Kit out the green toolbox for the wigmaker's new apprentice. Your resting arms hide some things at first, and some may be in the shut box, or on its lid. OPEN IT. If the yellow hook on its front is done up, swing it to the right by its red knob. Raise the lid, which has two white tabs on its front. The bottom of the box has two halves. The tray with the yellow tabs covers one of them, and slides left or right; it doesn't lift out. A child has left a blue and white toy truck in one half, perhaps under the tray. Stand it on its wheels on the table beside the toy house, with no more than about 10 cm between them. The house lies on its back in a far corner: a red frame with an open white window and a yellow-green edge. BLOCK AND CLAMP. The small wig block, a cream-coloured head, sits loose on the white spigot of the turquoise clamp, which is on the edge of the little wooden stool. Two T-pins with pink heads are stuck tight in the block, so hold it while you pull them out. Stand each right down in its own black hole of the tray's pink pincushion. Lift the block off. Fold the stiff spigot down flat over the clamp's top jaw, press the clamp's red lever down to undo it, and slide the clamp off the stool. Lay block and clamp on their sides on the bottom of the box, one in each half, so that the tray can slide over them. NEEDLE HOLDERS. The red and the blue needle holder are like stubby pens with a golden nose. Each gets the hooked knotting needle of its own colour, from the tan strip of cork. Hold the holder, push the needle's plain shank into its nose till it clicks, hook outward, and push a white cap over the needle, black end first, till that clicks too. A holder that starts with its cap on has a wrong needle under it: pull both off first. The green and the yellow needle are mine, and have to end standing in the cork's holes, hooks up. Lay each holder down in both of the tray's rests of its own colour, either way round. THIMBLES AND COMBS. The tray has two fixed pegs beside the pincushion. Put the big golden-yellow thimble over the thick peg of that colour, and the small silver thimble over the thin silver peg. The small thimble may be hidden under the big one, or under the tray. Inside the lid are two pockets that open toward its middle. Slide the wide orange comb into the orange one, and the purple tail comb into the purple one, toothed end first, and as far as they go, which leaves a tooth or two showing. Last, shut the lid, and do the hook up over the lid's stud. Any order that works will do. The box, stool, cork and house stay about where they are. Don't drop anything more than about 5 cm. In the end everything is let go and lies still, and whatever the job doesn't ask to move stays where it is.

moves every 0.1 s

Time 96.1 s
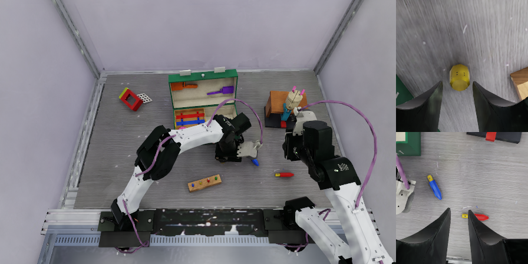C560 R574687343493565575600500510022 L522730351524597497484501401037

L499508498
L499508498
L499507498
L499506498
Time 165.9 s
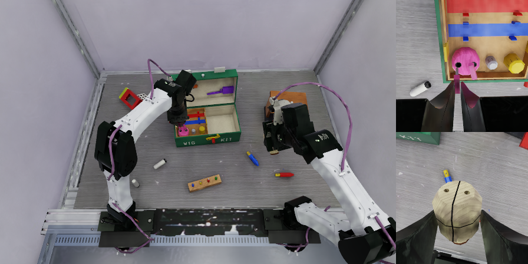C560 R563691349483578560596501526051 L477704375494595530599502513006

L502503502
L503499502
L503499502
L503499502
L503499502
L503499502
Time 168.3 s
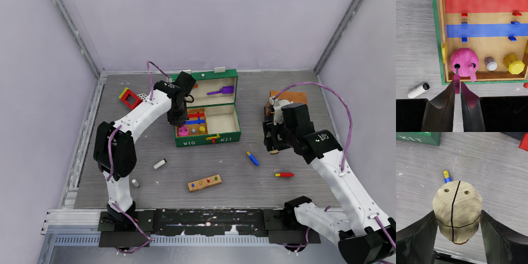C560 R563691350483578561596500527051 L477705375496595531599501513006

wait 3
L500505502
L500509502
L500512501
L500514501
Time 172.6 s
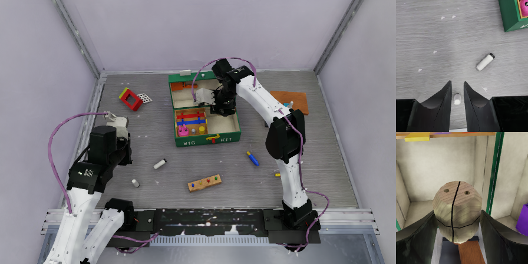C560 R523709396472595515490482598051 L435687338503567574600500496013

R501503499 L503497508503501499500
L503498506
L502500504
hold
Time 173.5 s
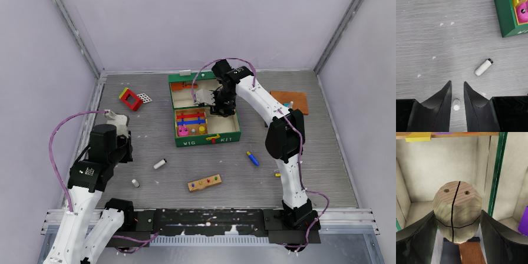C560 R523711395473595514490483598051 L436686340504565576600499496013

R499532498
R499536499
R496531504504500502490
R495528508505500503490
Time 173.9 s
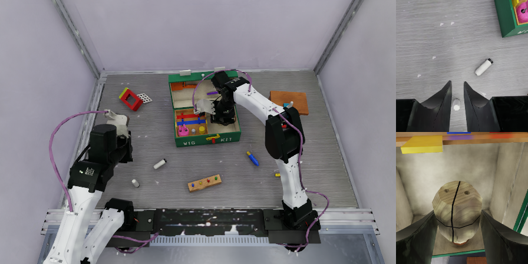C560 R524724393475596510490487599051 L436686340504565576600499496013

R495521508506500503490
R495517508505500502490
R496513507504500502490
R496510505503500501490
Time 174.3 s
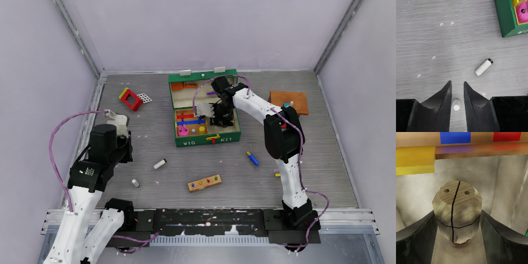C560 R523729394473595513490483598051 L436686340504565576600499496013

R498510503
R499511501
R500511499
R500510499
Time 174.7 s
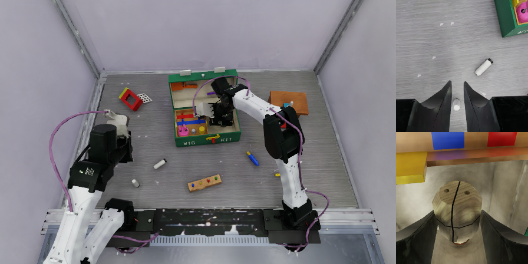C560 R522730395472595515490482598051 L436686340504565576600499496013

R501509498
R501507498
R501507498
R501507498
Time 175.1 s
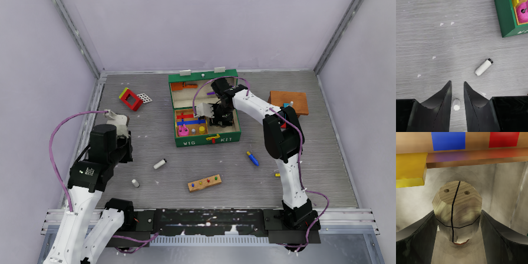C560 R522731395472595515490482598051 L436686340504565576600499496013

R501506498
R501505499
R501504499
R501503500
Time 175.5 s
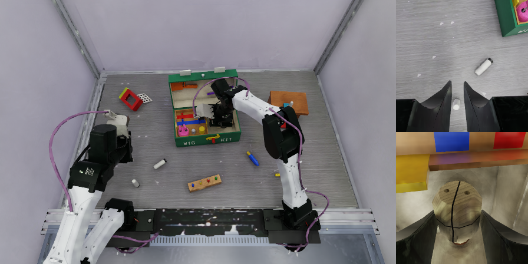C560 R522732395472595514490482598051 L436686340504566575600499496013

R501503500
R501502500
R501502500
R501502500
R501502500
R501502500
R500502500
R500502500
R500502500
R500502500500500500514 L511493517495498498500
R501502500500500500508 L521487534489495496500
R501502500500500500507 L535496546483491496500
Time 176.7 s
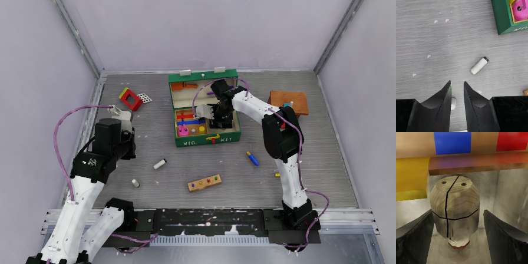C560 R523733395473595514490483598060 L440686344506572569600497494013

L542507551481487497500
R500481501 L542521548485485499500
R500468501 L538523548489484500500
R500449501 L535517555496485500500
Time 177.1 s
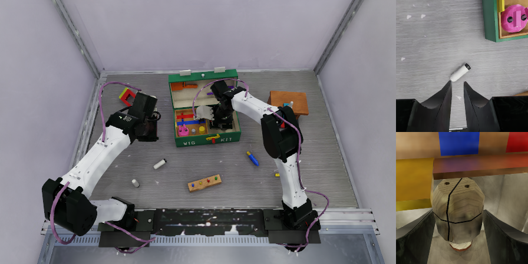C560 R523733394474596513490484598059 L455697358500588548600499502013

R500432502 L537515563500486500500
R502422499502501501500 L536512563503489500487
R506419494501502501500 L534510559505491500487
R527423479502514502500 L525502546506492500493
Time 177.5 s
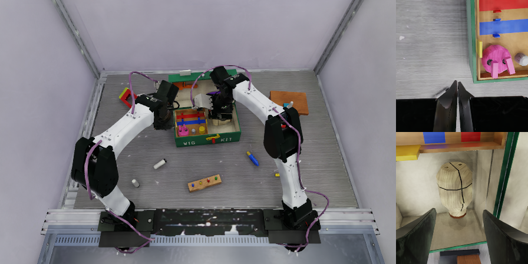C560 R521717397472595516491481598059 L466706373496590543600501508000

R546425466503525504500 L516496535507493500500
R565433453505538508500 L508491523506494500500
R573435452510547512500 L503489516506495500500
R573446454513553516500 L501489513506496501500
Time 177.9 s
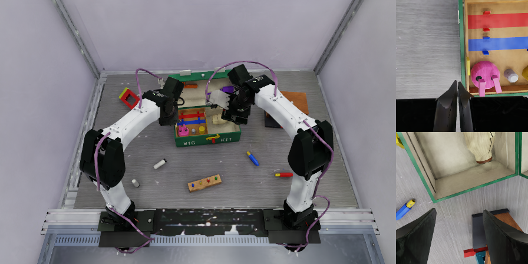C560 R539701381475593525521480596059 L469706377495590544599500511000

R567456457515556519500 L500490511505497501500
R558466457516556522500 L501490511505497501500
R554471457516556524500 L501490511505497501500
R549474455517555526500 L501491510505497501500
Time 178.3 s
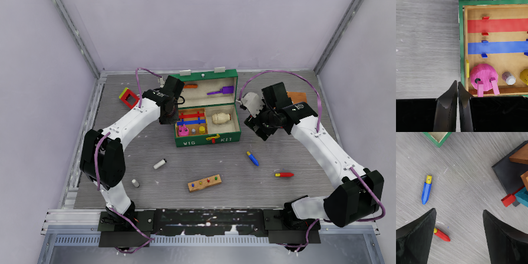C560 R559694363479585549568477569059 L469705379494588546599500512000

R547474454518554528500 L500495506503498501500
R540479456517550527500 L499499503
R536483458515546527500
R525488471511536521500
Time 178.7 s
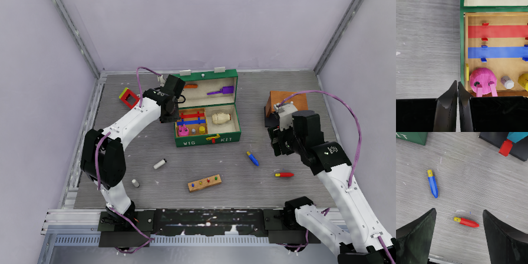C560 R571689347486570570595490529059 L469704380493587548599501514000

R519493480506527516500
R511495491503517510500
R508500497500511505500
R506500498500507503500
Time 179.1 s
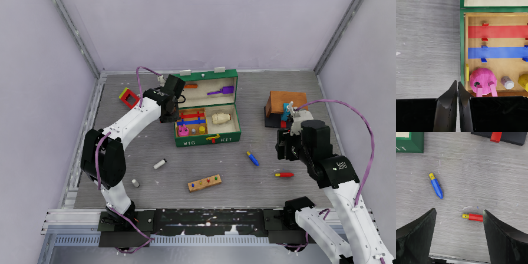C560 R573688343490566574599499514059 L469704380493587548599501514000

R505498499501505501500
R505497499502504501500
R505497500502504500500
R505497500502503500500
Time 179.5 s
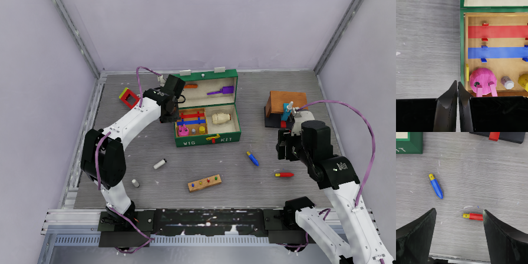C560 R573688343491566575599500511059 L469704380493587548599501514000

R504497500
R502498500
hold
hold
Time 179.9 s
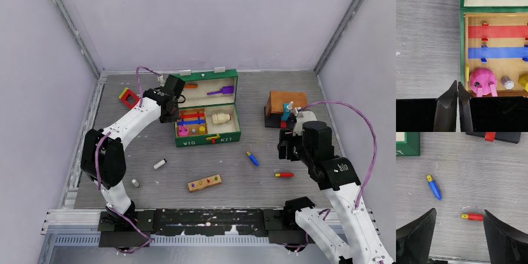C560 R574687343493565575600500509059 L469704380493587548599501514000

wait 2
L501509500
L502518500
L502523499
L500528496
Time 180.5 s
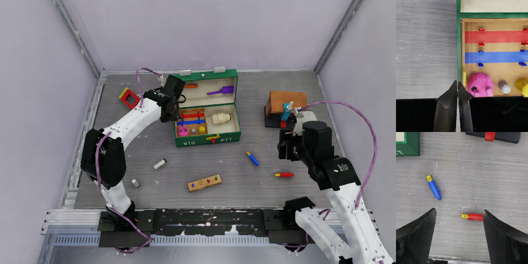C560 R575687343493565575600500509059 L470706382494586550599499514000

L498528494497501501500
L499524494497501501500
L499520494497501501500
L498519494497501501500
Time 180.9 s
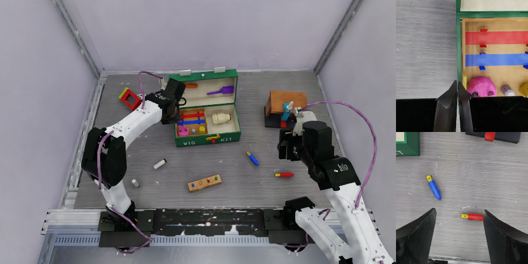C560 R575687343493565575600500509059 L470709382494586551599499514000

L498518493497501501500
L497517492496501502500
L497515491496501502500
L497514492496501502500
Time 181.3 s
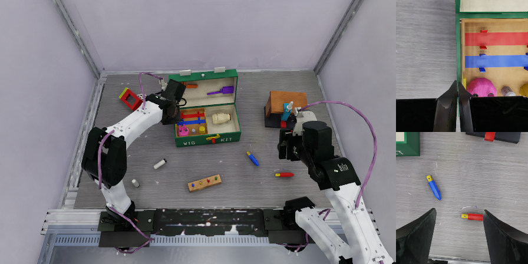C560 R575687343493565575600500509059 L470710382494586551599499514000

L503514492496501501500
L509514493496501501500
L521513494496501501500
L532509497497500501500
L542503500
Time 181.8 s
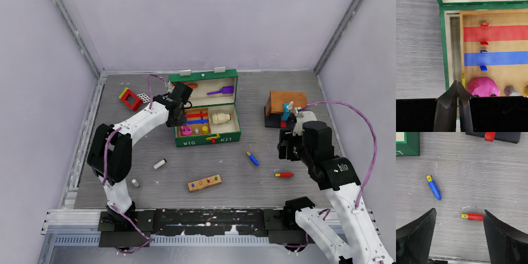C560 R575687343493565575600500509059 L476714381494587548599501511000

L547498503
L546498503
L543498502500496500500
L538498502499496500500
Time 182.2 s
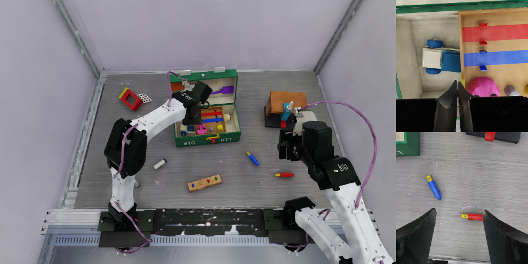C560 R575687343493565575600500509059 L492714383495587548600500510000

L534498502499496500500
L527498501499496501500
L521498500500496501500
L517499499500496502500
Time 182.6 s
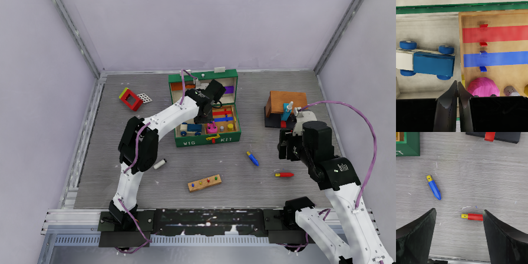C560 R575687343493565575600500509059 L502713384495588548599499511000

L515499499500497501500
L510499498500497501500
L505499498
L504499498
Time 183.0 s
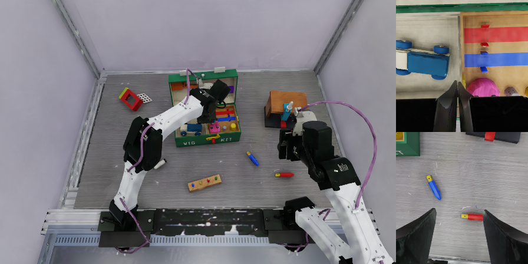C560 R575687343493565575600500509059 L504713384493587548599501512000

L504499498
L505499498
L505499498
L504499498
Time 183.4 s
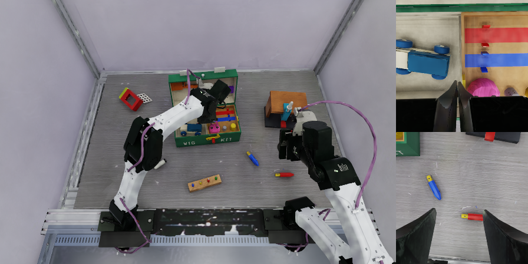C560 R575687343493565575600500509059 L504713384492587548599502513000

L504499498
L504499499
L504499499
L504500499
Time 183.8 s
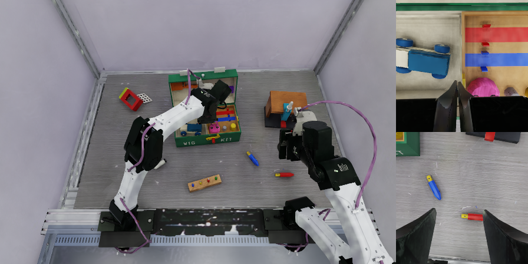C560 R575687343493565575600500509059 L504713384491587548599502514000

L504500500
L504500500
L504500500
L504500500
L503500500
L503500500
L503500501
L503500500
L503500500
L502500500
L502500500
L502500501
L502500501
L502500501
L499492500
L496485500
L493472496
L490460493500501500500
L481457485499504501500
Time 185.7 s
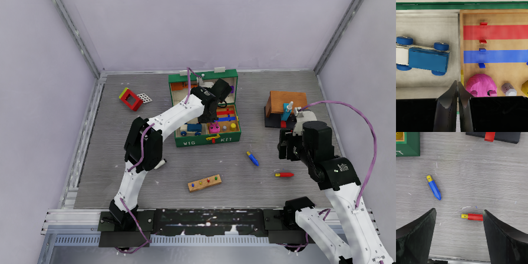C560 R575687343493565576600500509059 L505710383493588547599500513000

L471458477498506502500
L459464471496512506500
L446473469494518512500
L443487473490529516500
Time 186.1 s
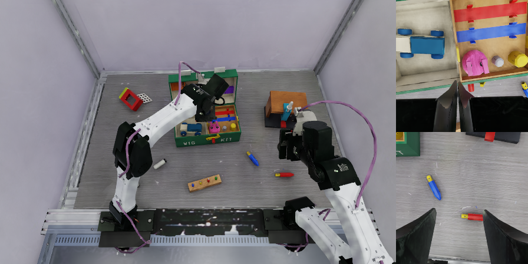C560 R575687343493565576600500509059 L504699377504588548600495499000

L443499476487538520500
L444508485486545521500
L447512490486551521500
L454513495488555518500
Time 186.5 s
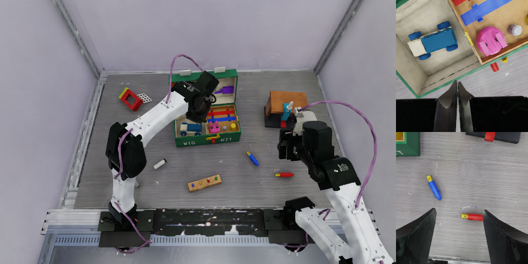C560 R575687343493565576600500509059 L496699375513592538592504460000

L460515499489558516500
L466518504491557513540
L471521508493555511540
L474520510495550508540
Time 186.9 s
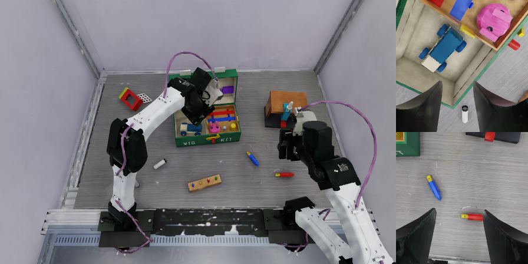C560 R575687343493565576600500509059 L493704379523594525560507420040

L476517509496546505530
L477514509498541503527
L478515508498538502516
L479518506499534502500
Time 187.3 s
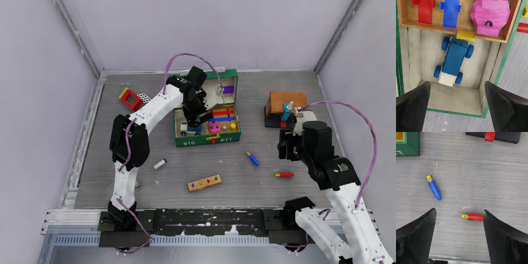C560 R575687343493565576600500509059 L492708384532593516525508404068

L481520506499531501500
L481524504499525501500
L481527503499519501500
L479525500498513502500
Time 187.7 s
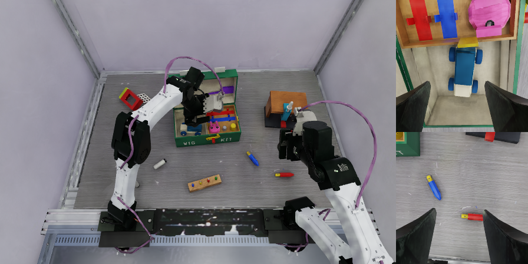C560 R575687343493565576600500509059 L493712388539591512502512401068

L477524495496509503500
L476520494494505504500
L475516493494502505500
L474514492493501505500
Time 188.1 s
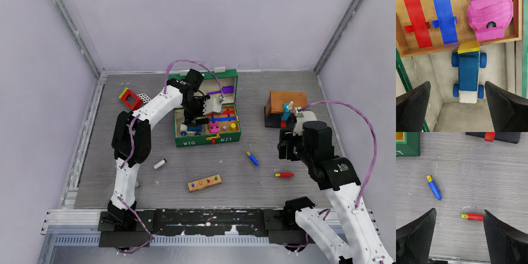C560 R575687343493565576600500509059 L494715389541591511496514401068

L474513491493500506500
L474513490493500506500
L473513490493499506500
L475513489492499506500
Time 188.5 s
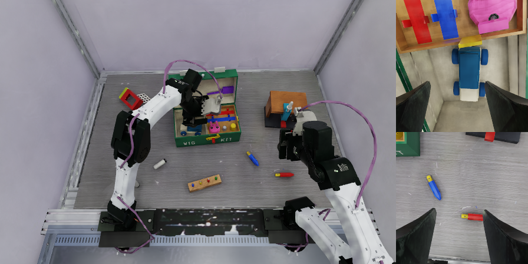C560 R575687343493565576600500509059 L491716389540591510496513401068

L481509489493499505500
L490504490495500503500
L497502492497501502500
L499501495
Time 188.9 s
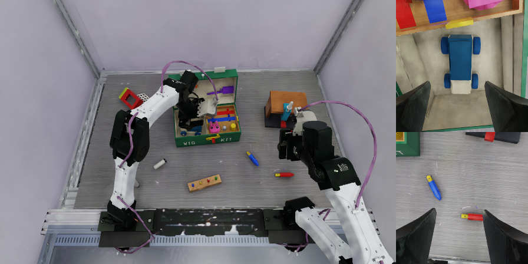C560 R575687343493565576600500509059 L487718387536593506496508400068

L501500498
hold
L502499501
L502499501
L502499501
L502499501
L501499502
L501499502
L500499502
L501499502
L502505501
L503512500
